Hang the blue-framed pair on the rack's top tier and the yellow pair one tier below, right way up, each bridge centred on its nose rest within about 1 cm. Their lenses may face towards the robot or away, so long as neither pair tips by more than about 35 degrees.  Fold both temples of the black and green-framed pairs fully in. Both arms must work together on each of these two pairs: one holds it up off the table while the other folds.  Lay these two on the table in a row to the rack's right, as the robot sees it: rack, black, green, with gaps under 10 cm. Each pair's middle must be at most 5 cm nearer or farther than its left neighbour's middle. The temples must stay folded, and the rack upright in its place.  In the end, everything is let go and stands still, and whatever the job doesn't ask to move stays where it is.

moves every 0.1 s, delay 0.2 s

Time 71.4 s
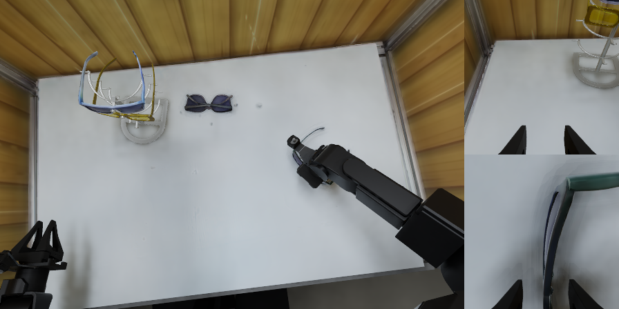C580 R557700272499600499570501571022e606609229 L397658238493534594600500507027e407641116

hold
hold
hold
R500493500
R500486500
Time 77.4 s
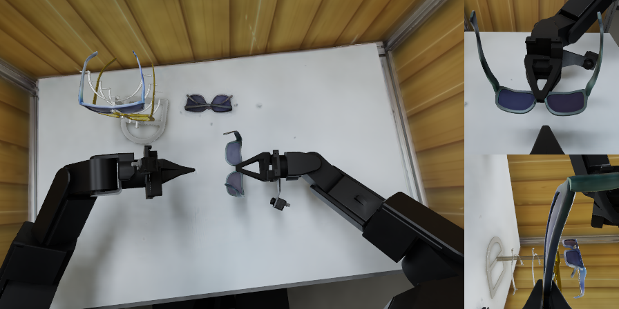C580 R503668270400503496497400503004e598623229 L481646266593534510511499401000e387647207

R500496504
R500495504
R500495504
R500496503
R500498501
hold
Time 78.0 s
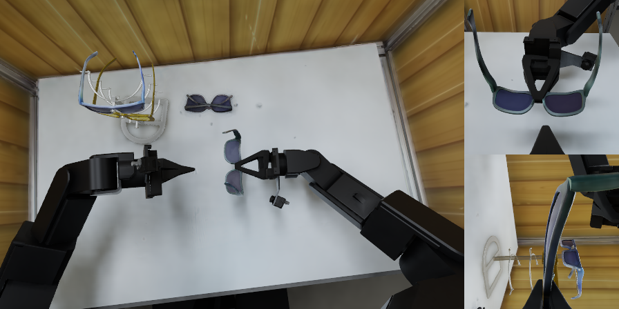C580 R502667271400503496497400501004e597624230 L481646266593534511511499401000e387647207

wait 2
L506501491
L511501483
L519501470501500500500
L525502460
L527500456
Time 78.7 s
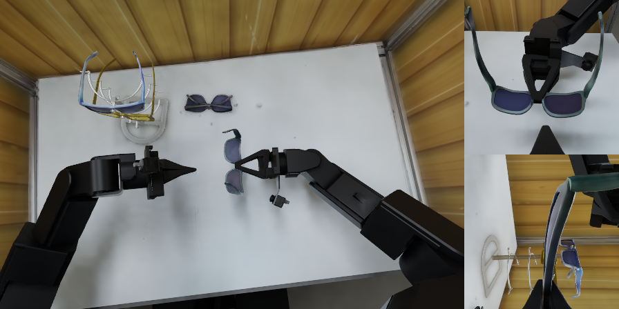C580 R502667271400503496497400501004e597624230 L482646265593535512514500401000e388648206

L518498469
L523497478
L530499484
L535497480
L536497485
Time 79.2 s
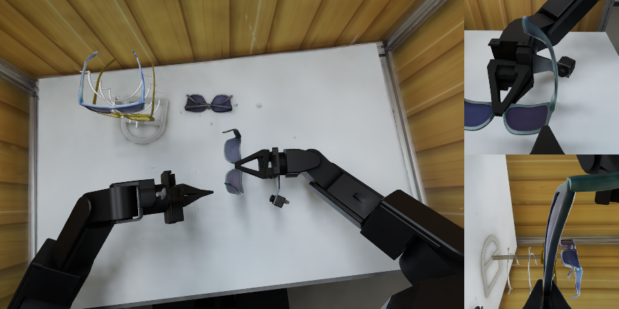C580 R502667271400503496497400500004e597624230 L492648254592536513514500401000e395654199

L535500495
L526498497
L512504511
L500510525
L497517535
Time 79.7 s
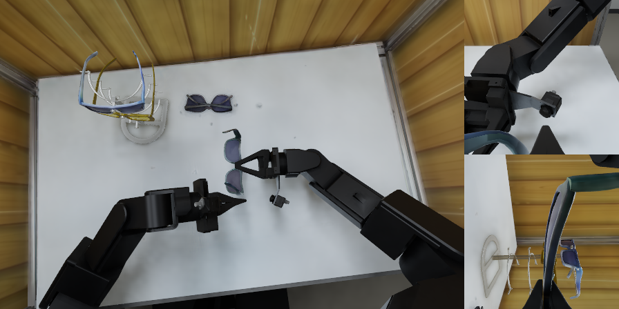C580 R502667271400503496497400500004e597624230 L508646250594533511511500401000e408659201

L497519535
L497523530
L495524528
L486510525
L479496524
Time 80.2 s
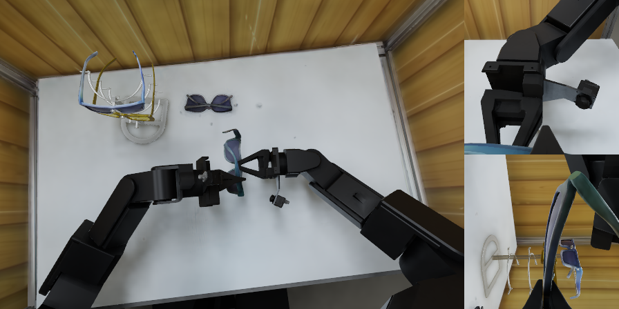C580 R502667271400503496497400500004e597624230 L508654263594534510510500401000e408656209

L470487524
L462490525501497502500
L458494525500497503500
L470497518500497502500
L478497525501497502500
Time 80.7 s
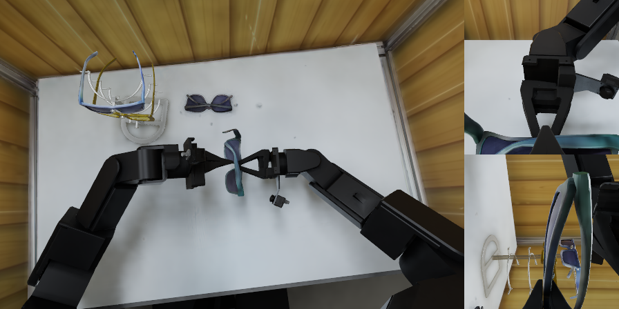C580 R502667271400503496497400500004e597624230 L499651272594533509510499401000e404651215

L483497530
L482496535
L492496537
L504500536
L507500527
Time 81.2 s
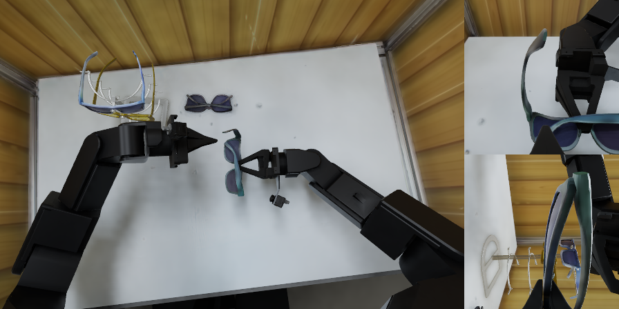C580 R502667271400503496497400500004e597624230 L492648284593534511511501401000e400645223

L521498513
L528503505
L531501502
L526500493
L517503488
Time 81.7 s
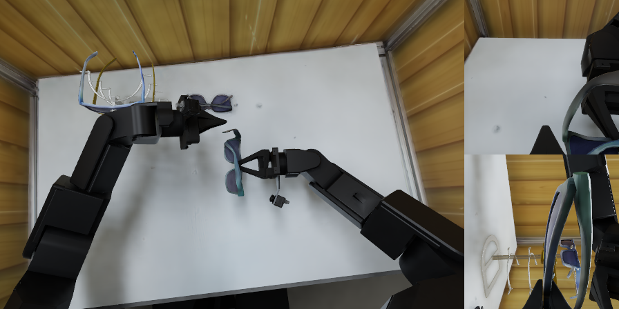C580 R502667271400503496497400500004e597624230 L499648293593535512513500401000e407643230

L510509475
L509512461
L506520458
L502522465
L498522472
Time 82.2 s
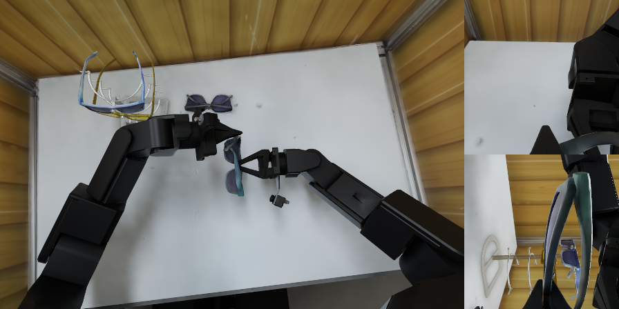C580 R502667271400503496497400500004e597624230 L506650285593534512513500401000e411647226

L495522475
L494522477
L495520478
L495512485
L495508490
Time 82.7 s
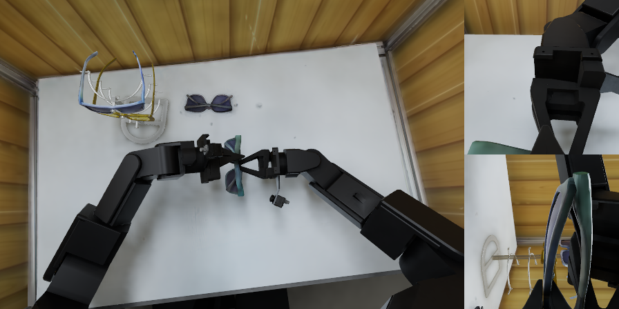C580 R502667271400503496497400500004e597624230 L508659275593533512513500401000e411654216

L492499493
L490490493
L479481492500498501500
L471475493501496501500
L463477492502494501500
